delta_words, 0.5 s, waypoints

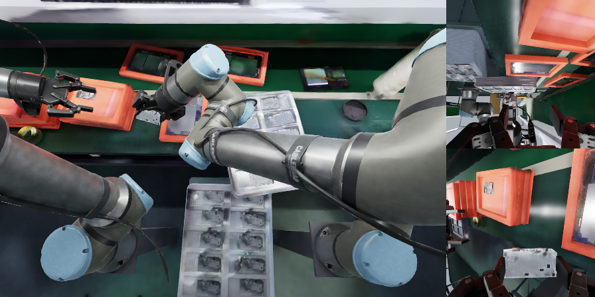R -232 589 322, -67 74 -1, 74 67 3, 73. L -399 554 358, 87 49 6, -7 -1 100, 63. Camera 751, 0 94 34, 100 0 0

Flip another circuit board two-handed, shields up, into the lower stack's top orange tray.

R left 120 up 18 away 38 tipnear 2 ccw 3 tipleft 22 close 11 L right 0 tipaway 0 close 1
